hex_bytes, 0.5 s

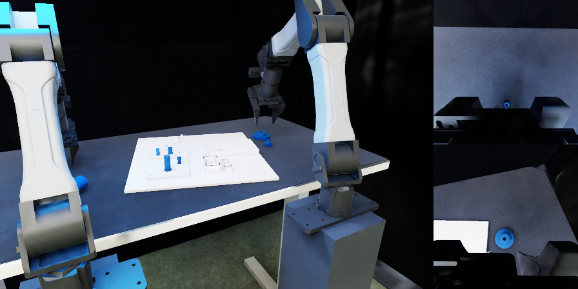R 166 273 965, -9 87 49, 99 0 17, 57. L -431 327 740, -22 88 43, 89 0 46, 38. Camera 344, 0 35 94, 100 1 0

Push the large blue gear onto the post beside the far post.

8008008008008008003967FF80A8008008008007DB
